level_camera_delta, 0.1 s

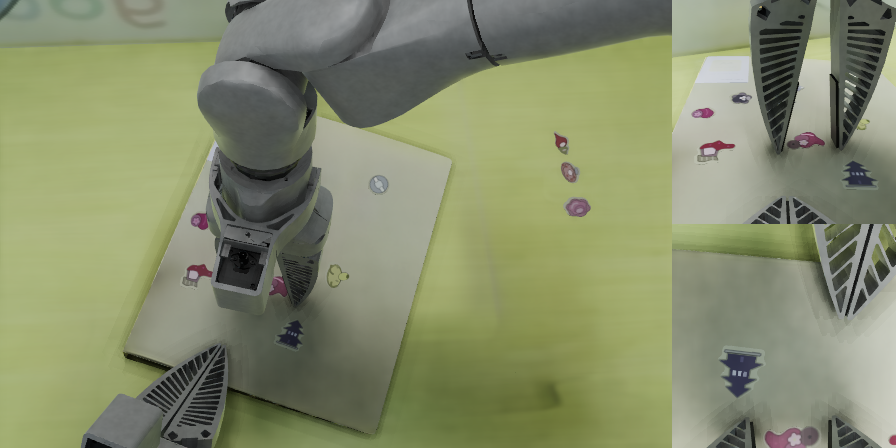R -63 786 397, -5 100 4, -98 -5 20, 41. L -111 790 322, 32 42 85, 94 0 -35, 0. Camera 817, 0 86 51, 100 0 0

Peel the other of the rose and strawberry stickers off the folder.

R501503501501500500501 L500500500500500500500
